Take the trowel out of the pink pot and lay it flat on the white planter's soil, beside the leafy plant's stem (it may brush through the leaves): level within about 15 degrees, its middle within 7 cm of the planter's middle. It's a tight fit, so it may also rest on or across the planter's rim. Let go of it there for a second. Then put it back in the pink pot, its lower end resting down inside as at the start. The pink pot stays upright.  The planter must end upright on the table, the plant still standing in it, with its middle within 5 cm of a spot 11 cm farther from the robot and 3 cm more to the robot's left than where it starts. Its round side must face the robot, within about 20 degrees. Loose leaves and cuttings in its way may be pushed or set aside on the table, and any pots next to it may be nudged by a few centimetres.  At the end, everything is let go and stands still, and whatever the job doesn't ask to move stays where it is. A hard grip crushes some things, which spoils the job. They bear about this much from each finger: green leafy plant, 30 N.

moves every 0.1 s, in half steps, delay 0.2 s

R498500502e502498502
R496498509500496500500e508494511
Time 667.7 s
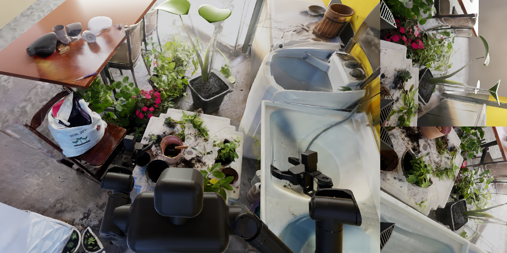C556 R599718351468560574593505536094e608721246 L438752412518529594598500481095e421779292

R492496520498492500500e517488521
R484494530496490501500e525480533
R478494539494488501500e532474544
R473494547494484499500e534468556
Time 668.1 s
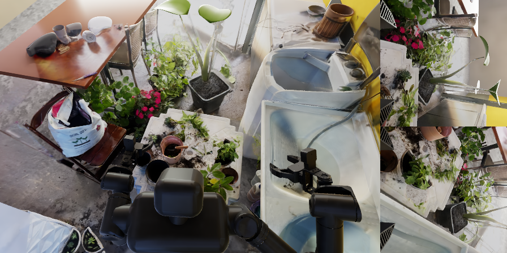C556 R597717355465561571591505540094e611718250 L438752412518529594598500481095e421779292

R466496554492482500500e536464566
R457498560490480500500e534458577
R450502564487478499500e533454587
R443506567485476497500e526450597
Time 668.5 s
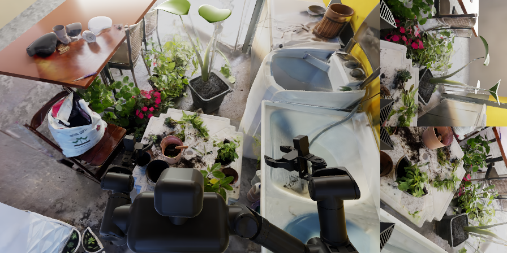C556 R590716366457565563586507551094e618711263 L438752412518529594598500481095e421779292

R435512571485476497500e520446606
R427518572483476495500e510446614
R419524570480476492500e499442621
R412528568480478490500e486440626
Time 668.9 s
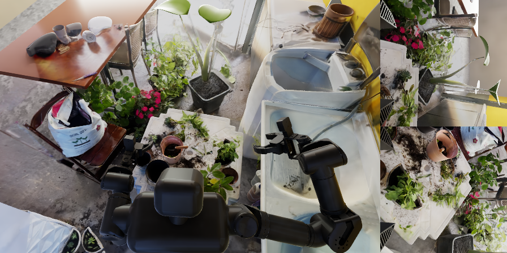C556 R577718380449572547575512565094e621700285 L438752412518529594598500481095e421779292

R407536563479478488500e471444627
R404546557479478486500e457450628
R400554552478478482500e444452624
R399558544479480480500e431454621
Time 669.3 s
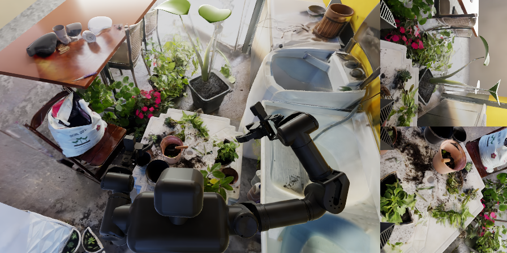C556 R558725393449582527565515574094e616689310 L438752412518529594598500481095e421779292

R400562537481482479500e420460613
R402566529483482477500e410466605
R407570524484482475500e400472597
R411570515486482474500e393478586
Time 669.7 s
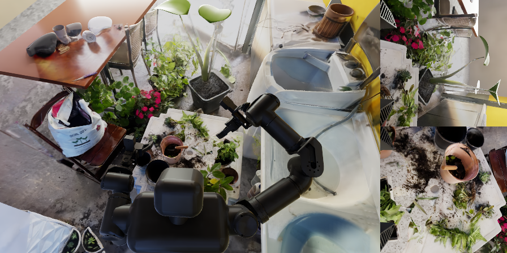C556 R537738401460591509557517581094e600681333 L438752412518529594598500481095e421779292

R417570511490484473500e391484574
R422566506492486473500e388490562
R427562503495486475500e388496552
R436558499497486474500e394500539
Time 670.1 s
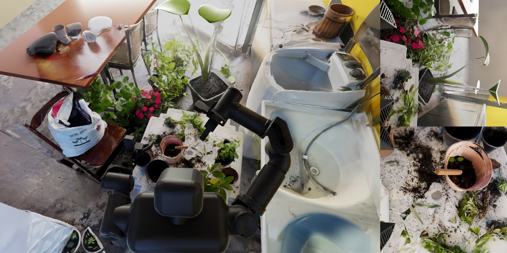C556 R518751403478597498549513586094e578677349 L438752412518529594598500481095e421779292

R442554498497488476500e398502530
R448550497500488480500e405504522
R454544497502490481500e417506513
R460536496503490483500e424508510
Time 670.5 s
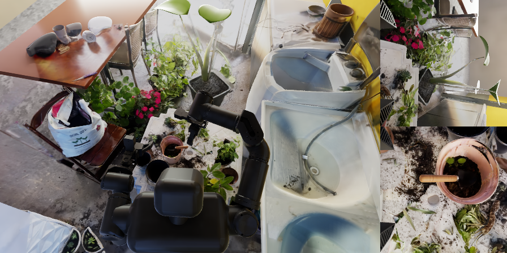C556 R506762403495600495542507590094e558677356 L438752412518529594598500481095e421779292

R466530495503492485500e436508505
R477524497502494489500e451508502
R483516497500496492500e465506501
R490508500e480504500
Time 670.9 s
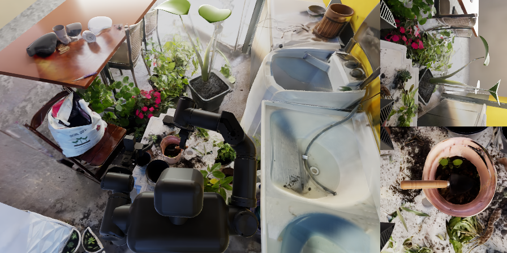C556 R498769402505600497537501593094e545678358 L438752412518529594598500481095e421779292

R496504499e492500500
hold
hold
hold
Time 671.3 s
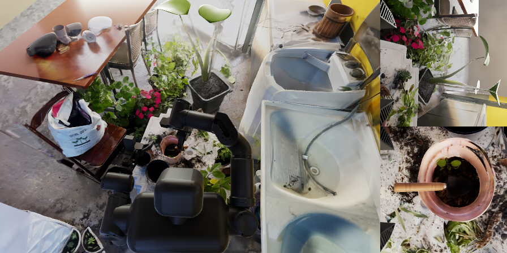C556 R497770402507600496536501593094e541678358 L438752412518529594598500481095e421779292

hold
R500512500502498500466
R500524500502498500466
R501532496498498500470
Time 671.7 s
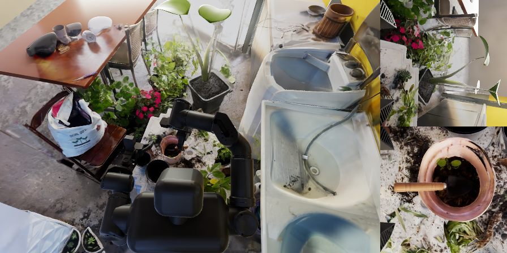C556 R497770402507600498536499593091e541679358 L438752412518529594598500481095e421779292

R502522498498498500485
R504522499500498500477
R504526497500498500479
R504526497500498500485e498504500
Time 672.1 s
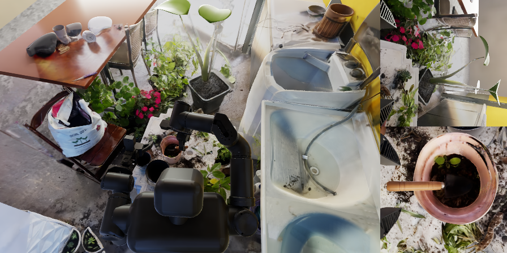C556 R497775402507600498534499594056e541681359 L438752412518529594598500481095e421779292

R502522498500500500494e496502501
R504518501
R500518498
R502512498500500500460
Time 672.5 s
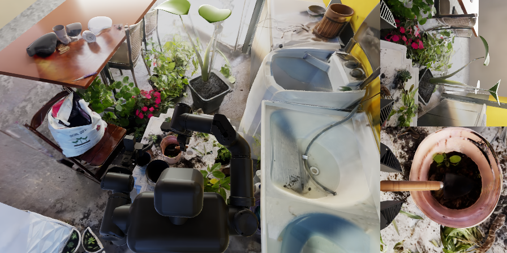C556 R497779402507600498534499594041e541682359 L438752412518529594598500481095e421779292

R500504498498498500460
R500502500498498500470
R502502500500500498486
R502502500500500498486
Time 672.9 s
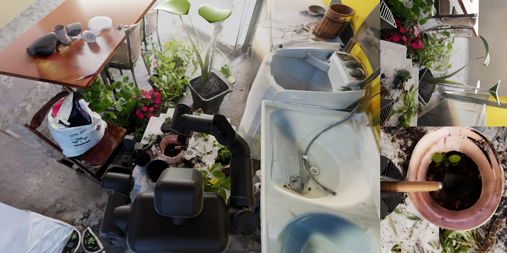C556 R497781402507600498534500594015e541683359 L438752412518529594598500481095e421779292

R502502500500500500486
R505480495503502504490
R506458491504506507490
R509442486508510519490
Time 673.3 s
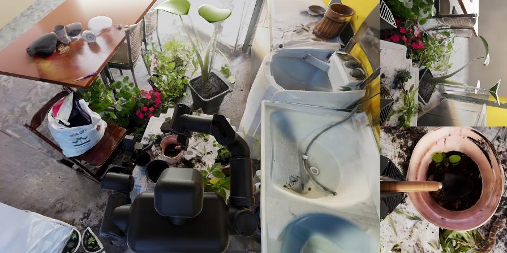C556 R498780401507600498534499594015e545682359 L438752412518529594598500481095e421779292

R510444480512514526490
R512448479512518526490e605470474
R508452480514518526490e593470468
R516458488516520519490
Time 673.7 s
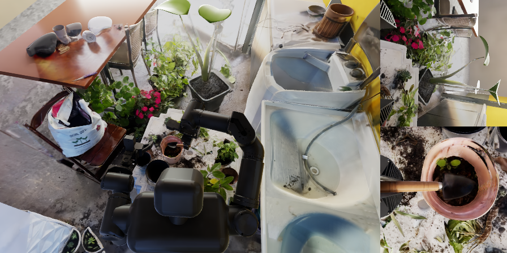C556 R500769397491599505544500590015e561678356 L438752412518529594598500481095e421779292

R519466492516522517490
R511476494513518512490
R511482494508514509490
R503490495503506505490
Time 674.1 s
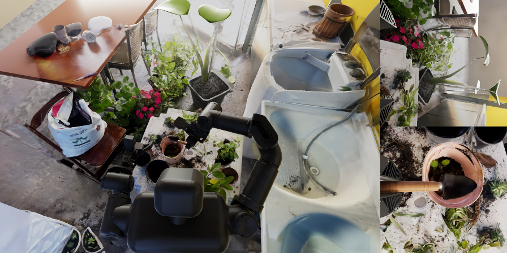C556 R503762396481596518558496581015e575675351 L438752412518529594598500481095e421779292

R502496500
hold
hold
R502498502e506502499
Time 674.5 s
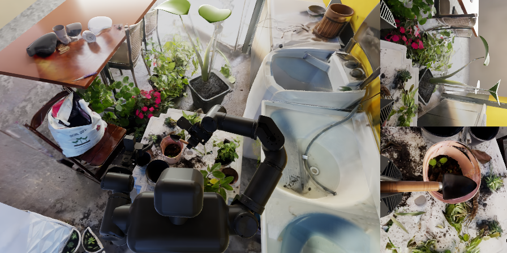C556 R503761396479596520560496580015e580675348 L438752412518529594598500481095e421779292

R516500501500500502490e521508492
R534504497499502506490e543516483
R550508494500504508490e562524473
R563510491500504510490e574532462
R574512484501506512490e583538450
